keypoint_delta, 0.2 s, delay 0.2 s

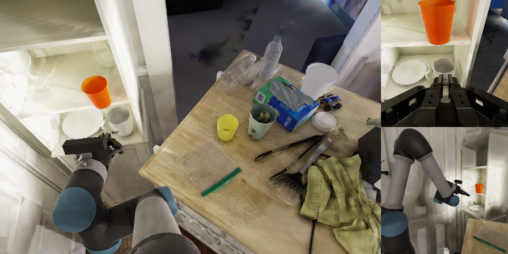R -259 613 381, -10 46 88, 99 0 12, 8. Camera 793, -1 82 57, 100 1 0

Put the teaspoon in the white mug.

R493502508507499501493499499
